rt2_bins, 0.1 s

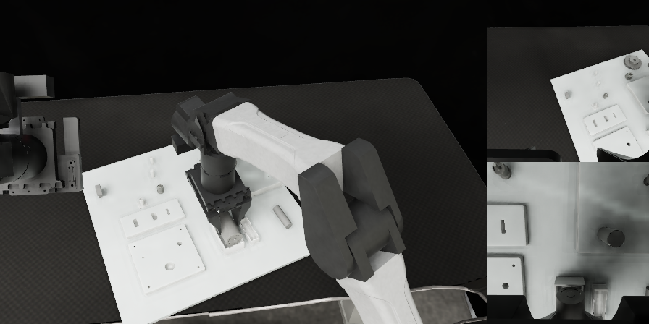R 365 -1 49, 14 5 -99, 38 -93 1, 29. L 341 255 213, 74 0 -68, 0 -100 0, 74. Camera -114 1 711, 69 -4 -72, -6 -100 0

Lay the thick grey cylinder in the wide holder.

0 128 128 128 128 128 128 193 128 128 128 128 128 128 0
